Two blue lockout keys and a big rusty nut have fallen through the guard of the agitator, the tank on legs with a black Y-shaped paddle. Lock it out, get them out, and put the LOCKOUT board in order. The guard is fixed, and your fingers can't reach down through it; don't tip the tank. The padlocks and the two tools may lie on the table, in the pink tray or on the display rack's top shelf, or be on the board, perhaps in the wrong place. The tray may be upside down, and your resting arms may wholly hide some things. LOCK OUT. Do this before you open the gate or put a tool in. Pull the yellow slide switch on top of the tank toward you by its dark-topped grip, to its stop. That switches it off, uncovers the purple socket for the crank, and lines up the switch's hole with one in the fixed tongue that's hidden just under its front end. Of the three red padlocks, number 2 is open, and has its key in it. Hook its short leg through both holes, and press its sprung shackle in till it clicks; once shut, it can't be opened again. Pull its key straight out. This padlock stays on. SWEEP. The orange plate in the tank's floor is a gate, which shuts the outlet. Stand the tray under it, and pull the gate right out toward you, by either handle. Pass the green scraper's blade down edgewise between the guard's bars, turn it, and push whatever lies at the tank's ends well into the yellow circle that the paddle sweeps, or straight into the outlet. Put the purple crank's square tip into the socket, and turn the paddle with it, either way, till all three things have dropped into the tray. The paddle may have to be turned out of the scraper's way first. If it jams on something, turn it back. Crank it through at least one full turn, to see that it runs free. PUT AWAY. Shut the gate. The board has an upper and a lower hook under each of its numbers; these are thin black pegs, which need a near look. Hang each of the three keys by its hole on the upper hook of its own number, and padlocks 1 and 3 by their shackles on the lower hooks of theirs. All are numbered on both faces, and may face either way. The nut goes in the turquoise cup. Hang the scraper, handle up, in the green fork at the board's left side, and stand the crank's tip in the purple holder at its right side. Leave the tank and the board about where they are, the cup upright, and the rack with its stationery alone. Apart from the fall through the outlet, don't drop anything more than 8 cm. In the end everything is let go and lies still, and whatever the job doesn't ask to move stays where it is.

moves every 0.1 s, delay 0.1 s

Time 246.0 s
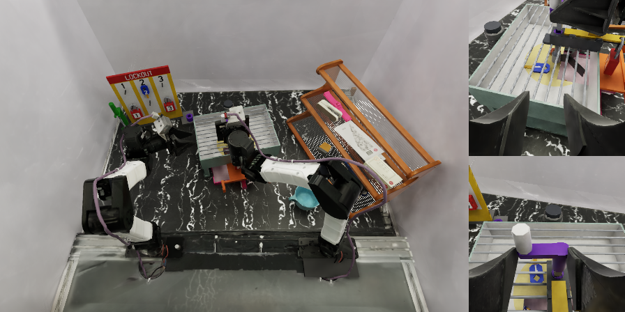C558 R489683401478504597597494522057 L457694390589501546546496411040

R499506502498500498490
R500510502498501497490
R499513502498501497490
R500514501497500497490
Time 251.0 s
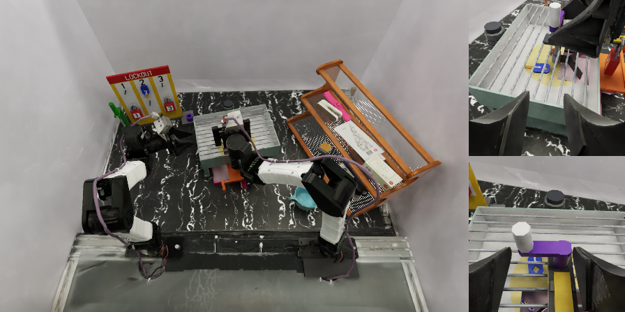C558 R488693401479514597597491522073 L457694390589501546546497411040

R501472499487502503500
R499465499489502505500
R494462498493501507500
R492463498497501508500
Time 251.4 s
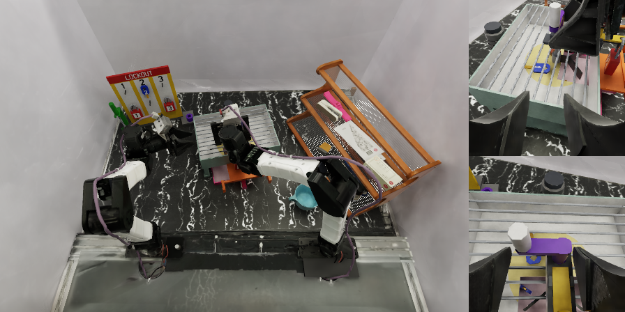C558 R488693401482529594597490522073 L457694390589501546546497411040

R491468498499501508500
R489469498501501508500
R485468499502501508500
R484469500503501508500
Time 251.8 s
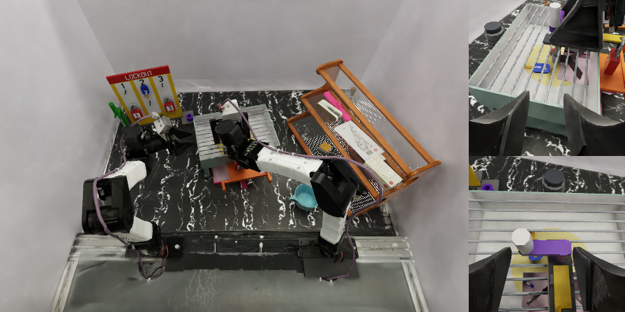C558 R488691400483533593597491521073 L457694390589501546546497411040

R486473501503501507500
R488477500503500507500
R490478499504501506500
R490476500504501507500
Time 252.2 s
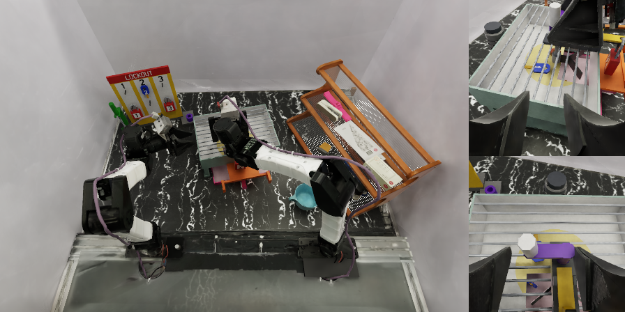C558 R487691400483534593597492521073 L457694390589501546546497411040

R490475500504501507500
R490475500504501507500
R491476500504501507500
R493482500504500506500
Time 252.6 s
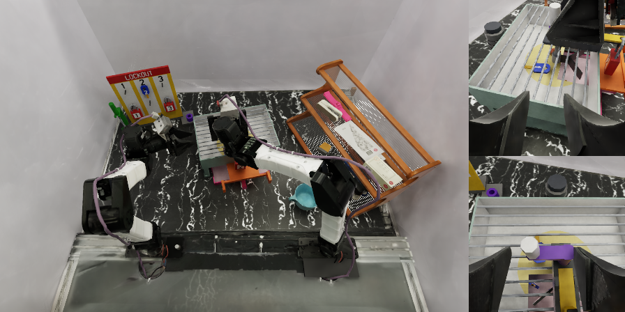C558 R486687401483532593598493520073 L457694390589501546546497411040

R493488499503499504500
R496492500502499503500
R500495502
R502496503
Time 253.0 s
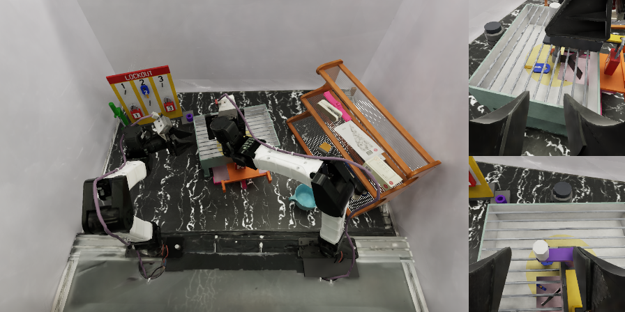C558 R484685400481530594598496521073 L457694390589501546546497411040

R503497503
R503498502
R502499501
hold
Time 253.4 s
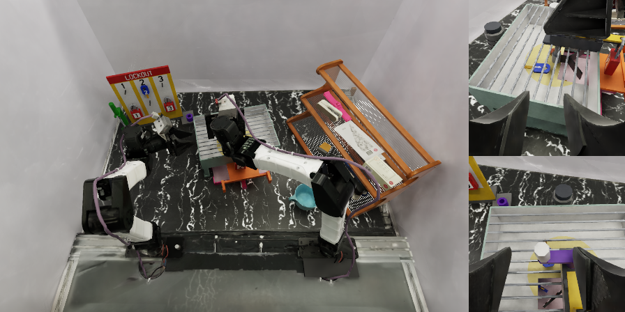C558 R484685400481529594598497521073 L457694390589501546546497411040

hold
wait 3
R501500500500500499460
R501500500500500499460
R502499500500500499460
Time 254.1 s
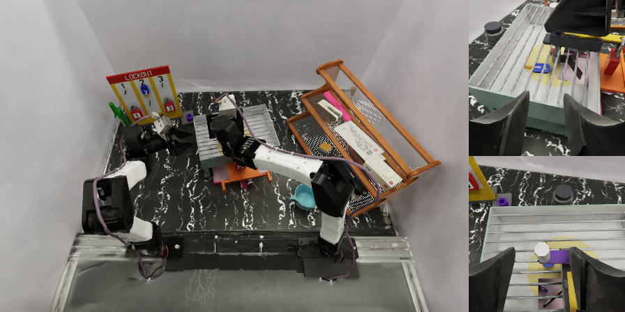C558 R484685400481529594598497521035 L457694390589501546546497411040

R501500500500500500465
R501500500500500500468
R501500500500500500484
R500500499499499500485
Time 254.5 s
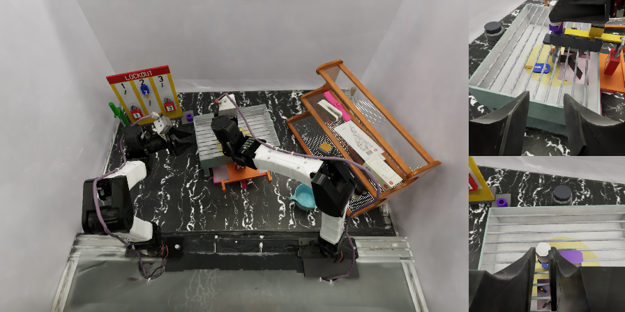C558 R484684400481528594598497521015 L457694390589501546546497411040

R500500499499499500485
R500501499499499500485
hold
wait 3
R502500506
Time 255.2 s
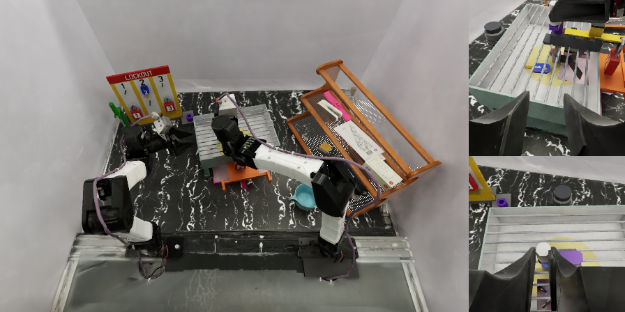C558 R484684400481529594598497521015 L457694390589501546546497411040

R503500514
R507500521
R510500526
R514501528
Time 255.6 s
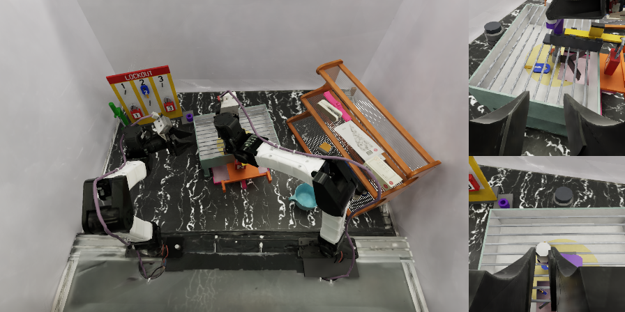C558 R484684403477530593597499524015 L457694390589501546546497411040

R519501530502503498490
R525502530502505497490
R530502530503506496490
R534504526503507494490
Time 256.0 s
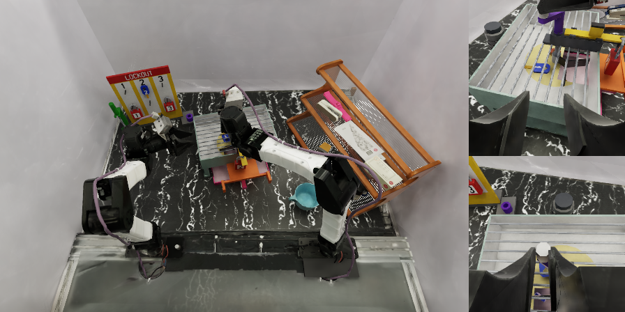C558 R487683408473530592596504527015 L457694390589501546546497411040

R537505521503507493490
R536507513502505492490
R531506505502503494490
R526506499501502495490
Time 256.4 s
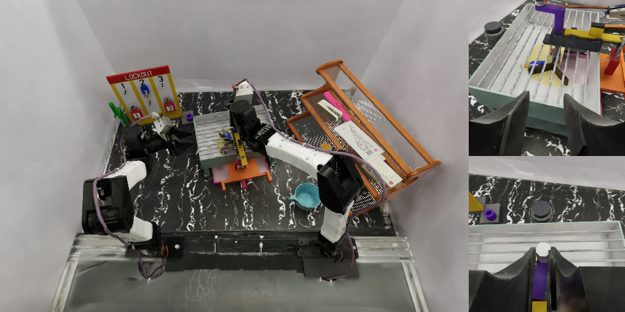C558 R496683412478530593597501522015 L457694390589501546546497411040

R523505496501501496490
R520505492501501496490
R517505489502501496490
R513505485502501496490
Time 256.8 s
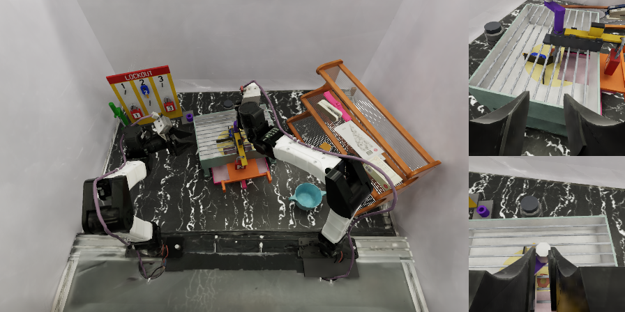C558 R502683409479530593598500522015 L457694390589501546546497411040

R509505483502501497490
R504505480501502497490
R501505478501502496490
R495505476501503497490
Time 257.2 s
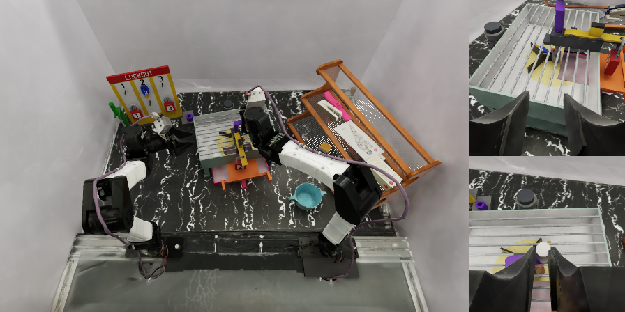C558 R504683405479529593598500522015 L457694390589501546546497411040

R490505474501502497490
R484505473
R480505474
R475505477
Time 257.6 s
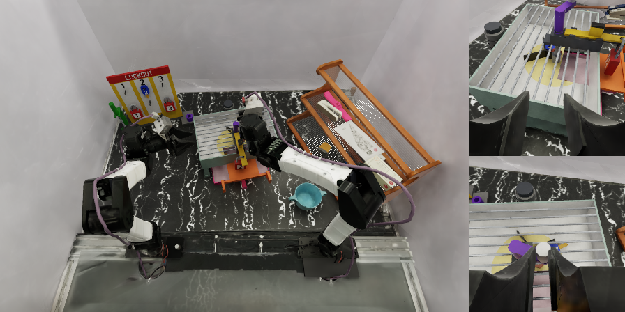C558 R503683399484529594598495518015 L457694390589501546546497411040

R471506479
R467506483499498503490
R465505487499498503490
R465505495499499503490
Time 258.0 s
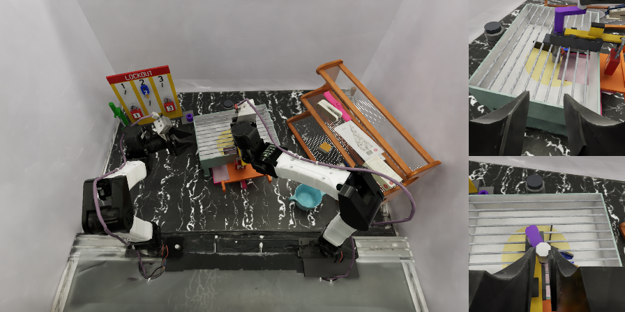C558 R497683392481529594598495521015 L457694390589501546546497411040

R468504500
R473505505
R475504508
R478505512
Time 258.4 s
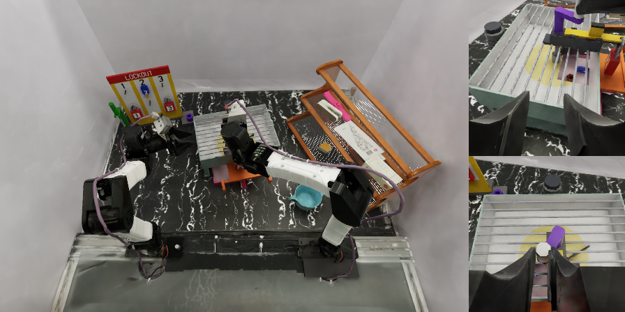C558 R490683393480529593598497522015 L457694390589501546546497411040

R480505515
R485505517
R488505519
R490505518
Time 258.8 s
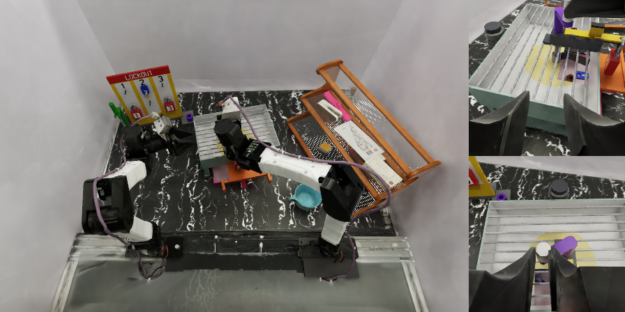C558 R486683396481529594598497521015 L457694390589501546546497411040

R492505514
R493505513
R495505513
R495505516
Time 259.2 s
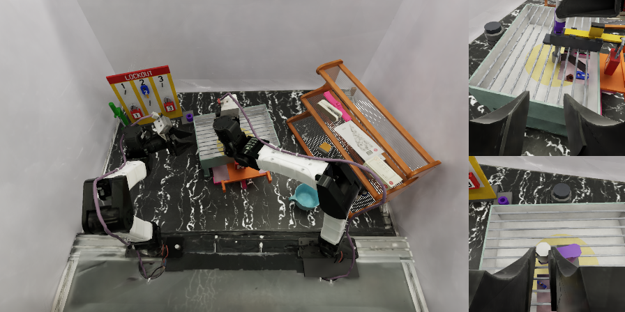C558 R485683399480529593598498522015 L457694390589501546546497411040

R495505517
R495505517
R496505514
R496506511
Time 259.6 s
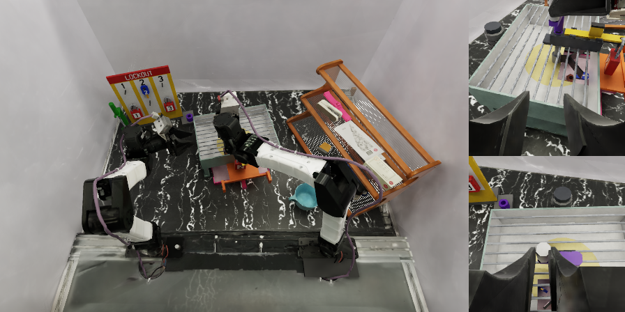C558 R484683401480529593598499522015 L457694390589501546546497411040

R497506508
R497506508
R497506508
R497506508
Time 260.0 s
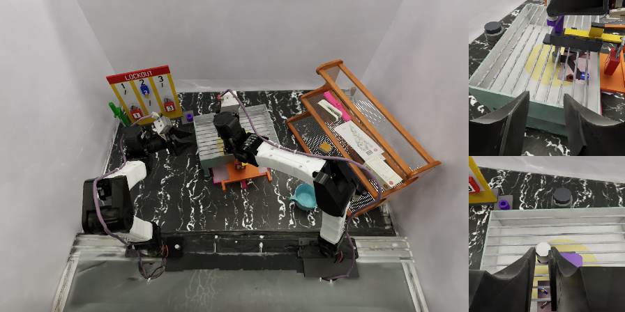C558 R484683402480530593598499522015 L457694390589501546546497411040

R497505507
R497505505
R498505502
R498504500
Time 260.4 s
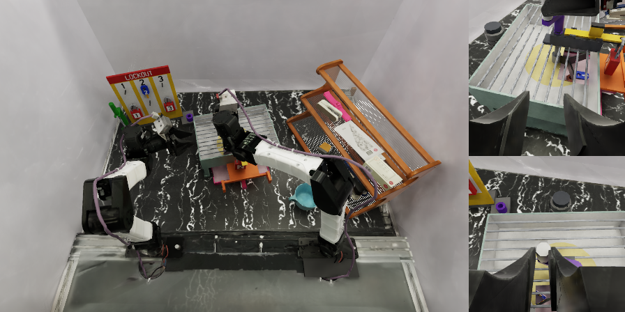C558 R484683404481529594598497521015 L457694390589501546546497411040

R498503499
R498501498
R499501498
R499501498
R499501499
hold
R505500507
R511501514
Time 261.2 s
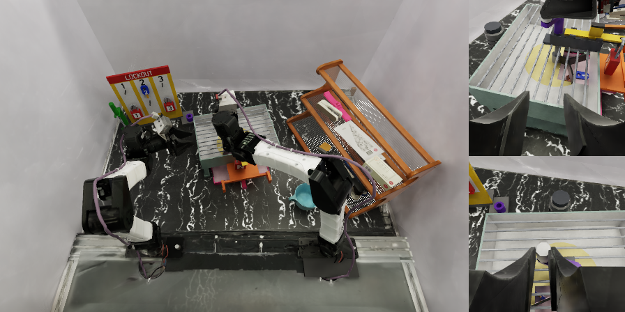C558 R484684404481529594598496520015 L457694390589501546546497411040

R516501519
R520501523
R524501521
R527502518
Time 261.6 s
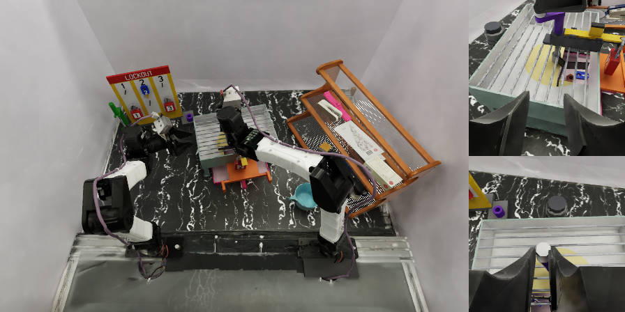C558 R488684410480529594598499521015 L457694390589501546546497411040

R527502513
R527500509
R529499503501499497490
R533500501500500496490
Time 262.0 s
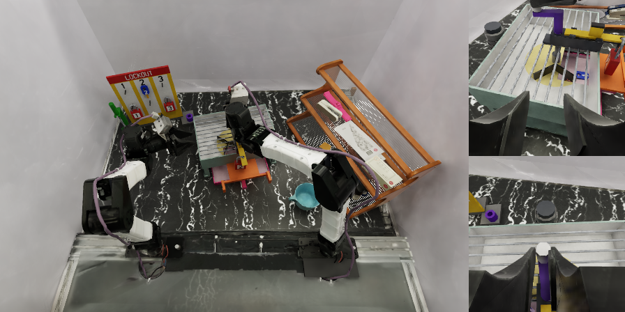C558 R492684413479529593598501522015 L457694390589501546546497411040

R534499497500501495490
R532500493500501494490
R530499488500501494490
R527499483500501494490
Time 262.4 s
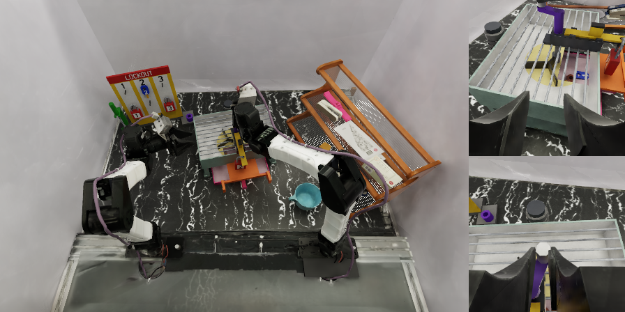C558 R498684412479527594598503521015 L457694390589501546546497411040

R522499478499500494490
R517500474499500494490
R511500471499500495490
R506500469499500495490
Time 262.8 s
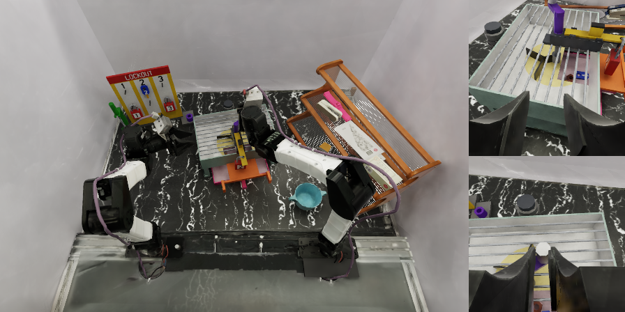C558 R503684408480527594598501520015 L457694390589501546546497411040

R499500467499500495490
R493500465499499496490
R487500465498498497490
R481500464498496498490
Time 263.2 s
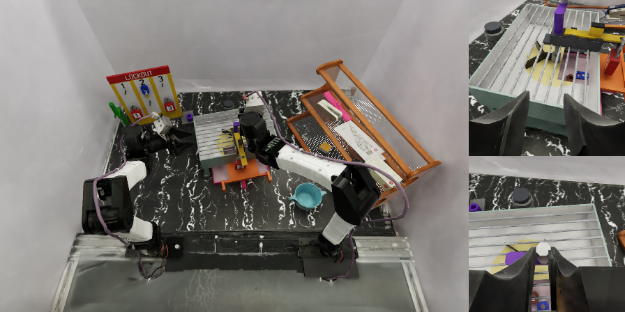C558 R504684403486527595599497515015 L457694390589501546546497411040

R474501467498495499490
R469501469498494500490
R464501473497493502490
R460501478497492503490
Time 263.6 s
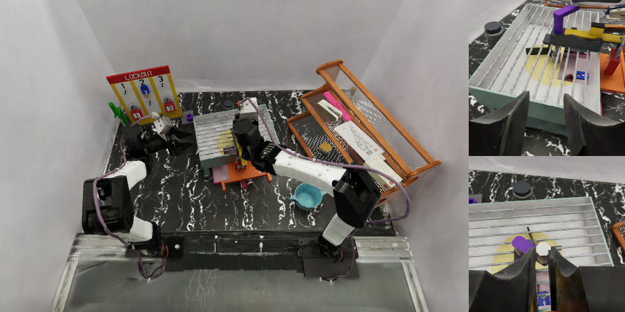C558 R501684396490526596599492513015 L457694390589501546546497411040

R459502485497492504490
R462502494497494505490
R471501503498497504490
R479501506
